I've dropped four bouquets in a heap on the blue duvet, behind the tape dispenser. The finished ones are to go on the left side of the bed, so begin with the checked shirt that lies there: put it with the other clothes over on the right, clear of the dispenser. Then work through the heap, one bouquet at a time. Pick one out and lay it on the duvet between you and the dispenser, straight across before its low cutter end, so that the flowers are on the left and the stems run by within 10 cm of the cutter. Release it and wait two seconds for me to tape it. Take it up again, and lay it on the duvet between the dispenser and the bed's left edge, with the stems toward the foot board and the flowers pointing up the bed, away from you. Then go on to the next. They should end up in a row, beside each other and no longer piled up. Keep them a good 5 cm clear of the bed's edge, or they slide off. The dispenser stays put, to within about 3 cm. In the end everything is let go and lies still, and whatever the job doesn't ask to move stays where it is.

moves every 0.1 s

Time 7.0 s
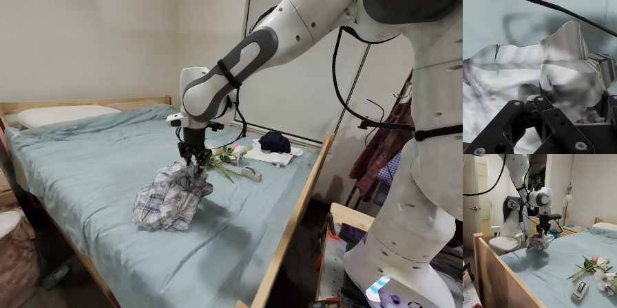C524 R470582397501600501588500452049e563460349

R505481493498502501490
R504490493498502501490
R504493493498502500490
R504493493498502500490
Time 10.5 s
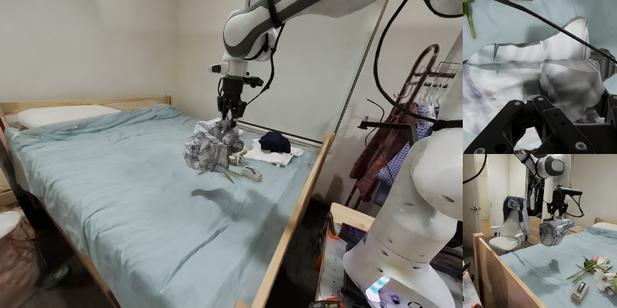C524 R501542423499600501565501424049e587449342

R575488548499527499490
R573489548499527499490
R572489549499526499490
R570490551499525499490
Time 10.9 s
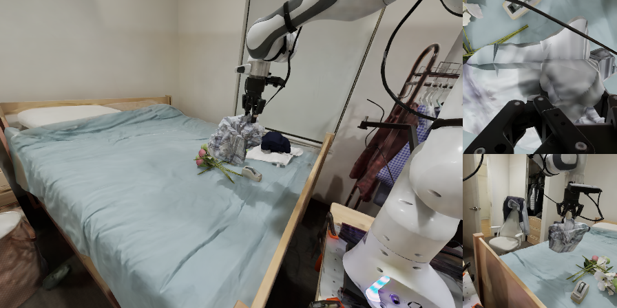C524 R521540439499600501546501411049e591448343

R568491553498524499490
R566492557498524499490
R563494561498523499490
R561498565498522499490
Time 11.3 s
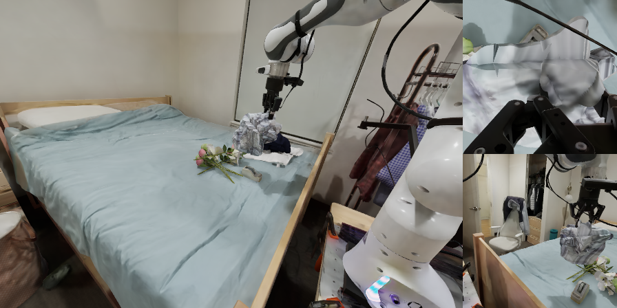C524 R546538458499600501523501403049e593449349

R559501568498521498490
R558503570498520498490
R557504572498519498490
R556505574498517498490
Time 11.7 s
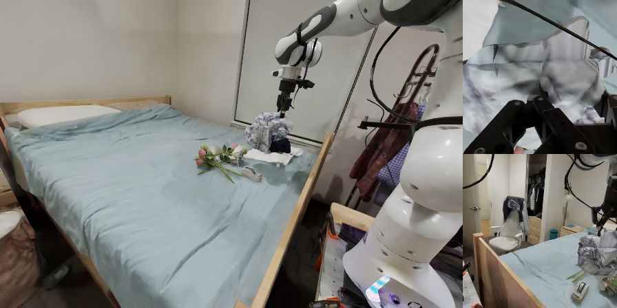C524 R566540477498600501502501400049e591454360

R556506576498516498490
R555510576498515498490
R555513576498514498490
R548525570498512498490
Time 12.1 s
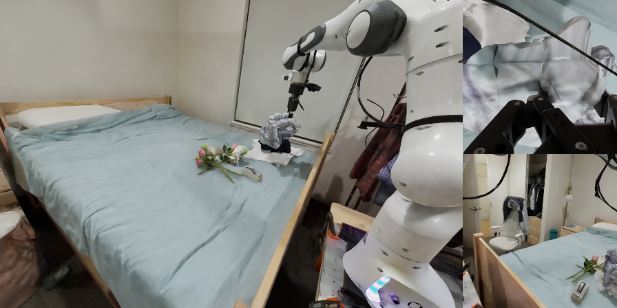C524 R585543497498600501486500401049e591465377

R543536564498510497490
R530549550499507497490
R520557538499505497490
R509560525499502498490
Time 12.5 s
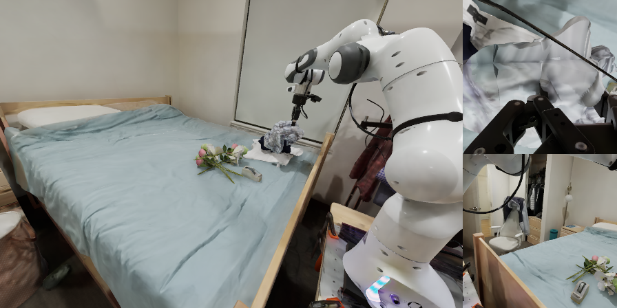C524 R596559510498600499477499403049e593479391

R503558519
R500556514
R500555512
R500557510
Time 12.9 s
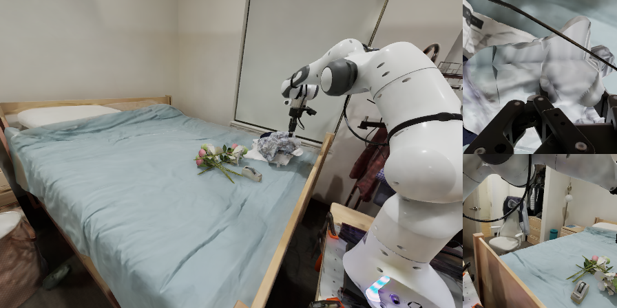C524 R597577513499600499477498403049e592487396

R502559507
R502561505
R501561504
R500553504
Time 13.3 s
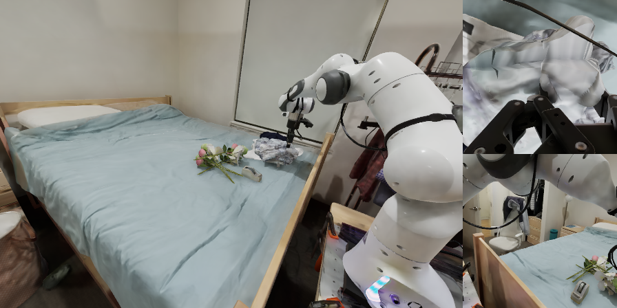C524 R598593513499600499477499403049e592493399

R500544504
R499527503
R501523501
R502523501500500499539
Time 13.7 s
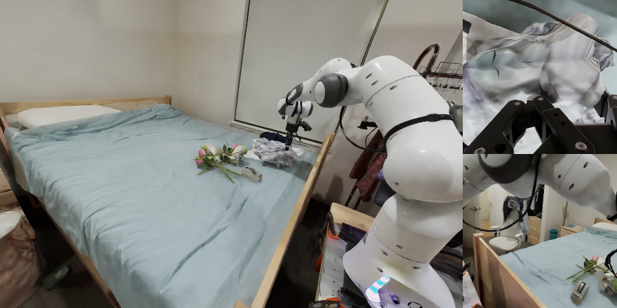C524 R598598514499600500477500403049e592496400

R502523500499500498539
R502523500499500498539
R502521501500500498532
R502516501500500499522
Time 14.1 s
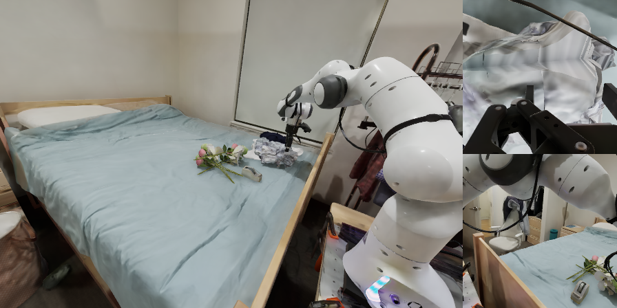C524 R598601514499600500477499403080e592497401

R502514501500500499513
R502513502
R500508501
R498502502
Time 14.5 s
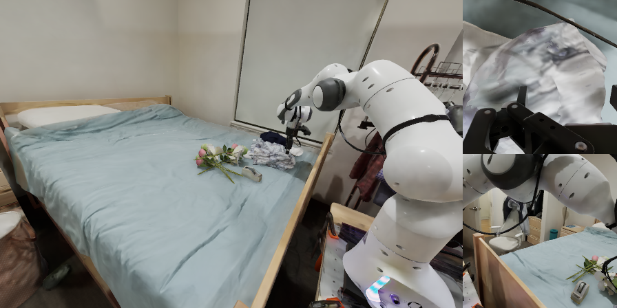C524 R599606514500600499477499403088e592499401

R497495503
R497492503
R498493501
R499496498
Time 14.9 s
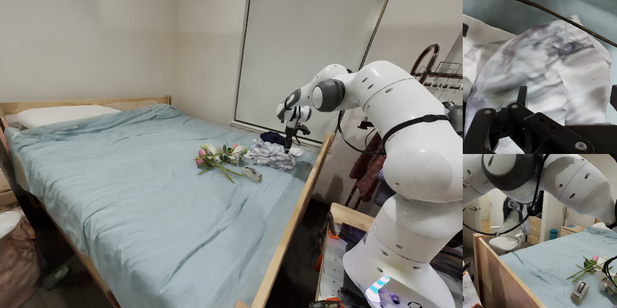C524 R598604515500600501477501403088e592499402

R500498496
R500499495
R500499495
R500499496
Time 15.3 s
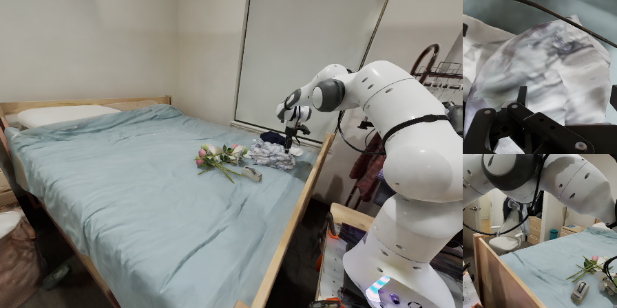C524 R598604515500600501477501403088e592499402

R500498497
R500498497
R500498498
R500498498
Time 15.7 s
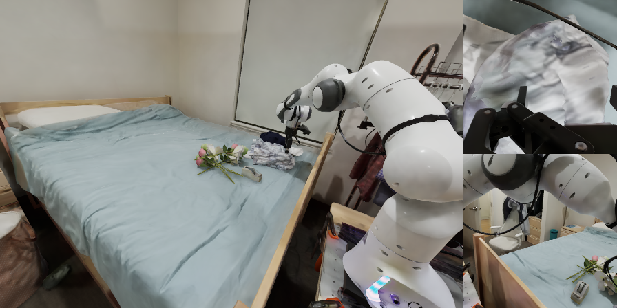C524 R598604515499600500477500403088e592499401

hold
hold
hold
hold
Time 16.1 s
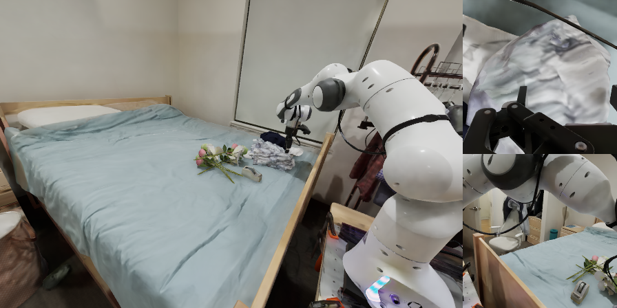C524 R598604515499600500477500403088e592499401

hold
hold
hold
hold
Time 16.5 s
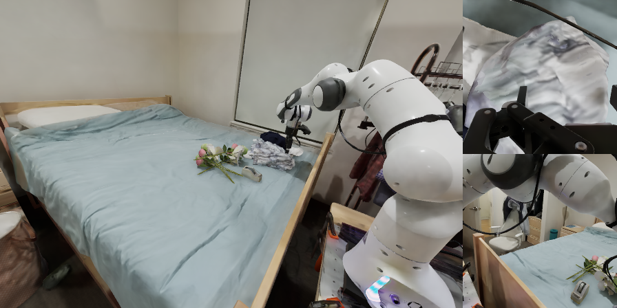C524 R598604514499600499477499403088e592499401

hold
R500484501
R500467501
R489445497499505499500
R479429493498511499500
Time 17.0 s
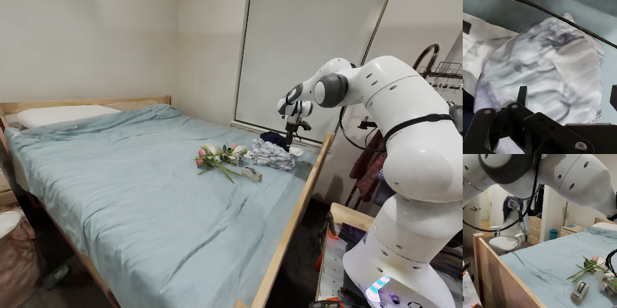C524 R597595514499600500474499403088e591495399

R457442486497522499500
R440461481496531498500
R428486477495537498492
R423504475495540498492
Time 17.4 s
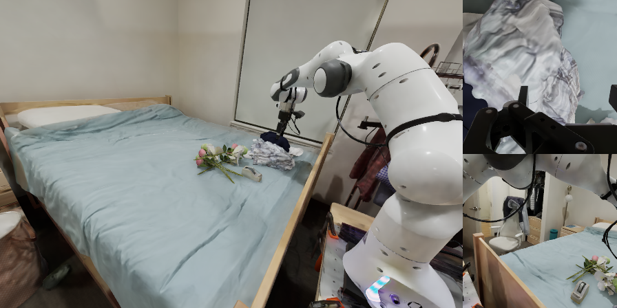C524 R581581510498600497450496413086e586487395

R423511476495541499491
R425511477496542500500
R427508479496543501495
R428506480497543502500
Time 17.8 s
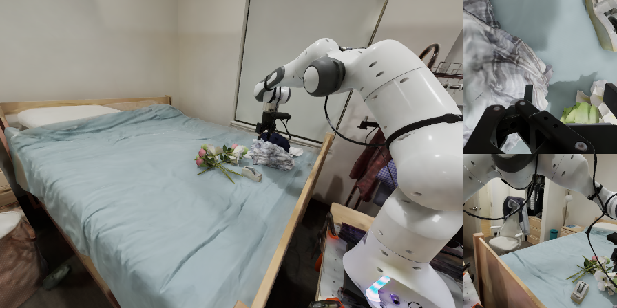C524 R551584501495600493416492447076e574487390

R427506481497543502494
R426506482497543503500
R425506483498543503494
R424507485499544503500
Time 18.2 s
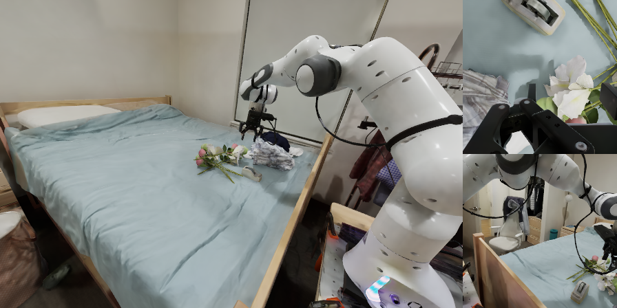C524 R530584493489599492402488483071e567487387

R424509487500544503495
R423510487501544502500
R423511488501543502494
R423511488502543503500
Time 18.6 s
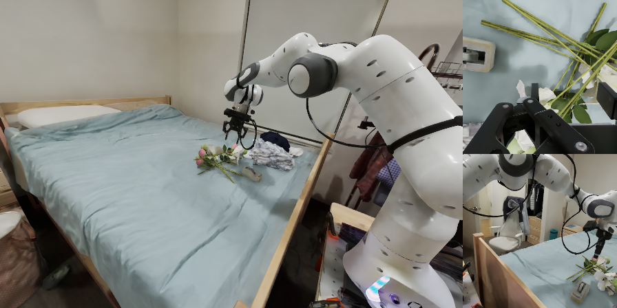C524 R502585485483599497407485533063e558488380

R423511489503543503494
R423511490503543503500
R429511492503540503495
R433510495503536502500
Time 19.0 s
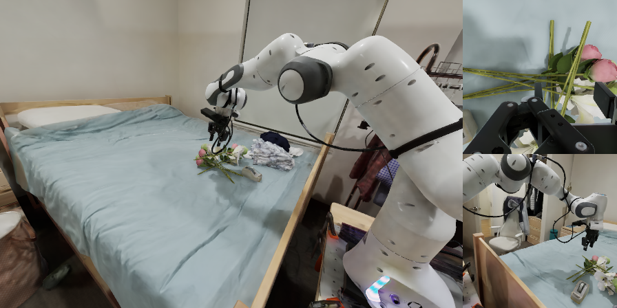C524 R479587477481598505430483569058e549490373

R446509501504529502500
R457508505504523502500
R473507510504514501500
R484506512503507501500
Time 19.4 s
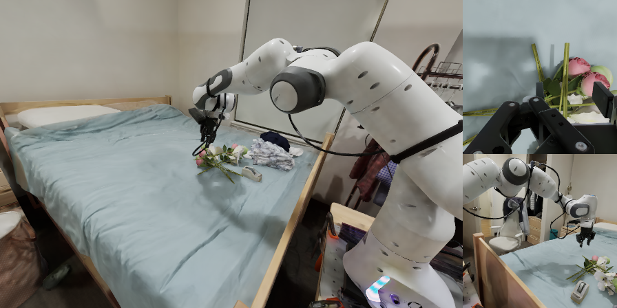C524 R468588474482598511447481583057e544494370

R491504514503503501500
R493503513
R493503512
R492504510
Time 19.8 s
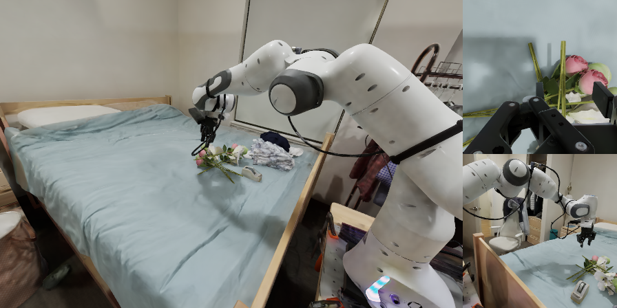C524 R468588476482598512449480584057e543496370

R492504509
R492503506
R494500504
R497498502
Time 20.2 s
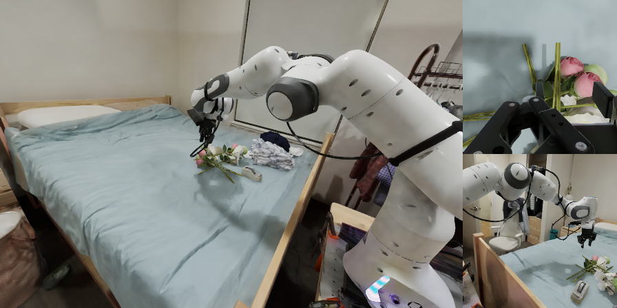C524 R466590477481597513449479584057e542499371

R499497501
R501497500
R502498499
R502499498
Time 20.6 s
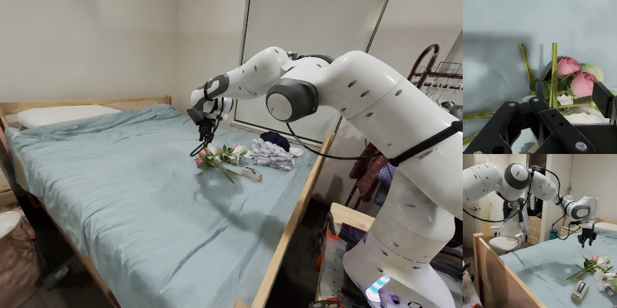C524 R466589478481597514449478583057e542499371

R502500498
R502500498
R502500498
R502500498
R501500497
R501500497
R501500497
R501500497
R500499497
R500499497
R500499497
R500499497
R500498497
R500498498
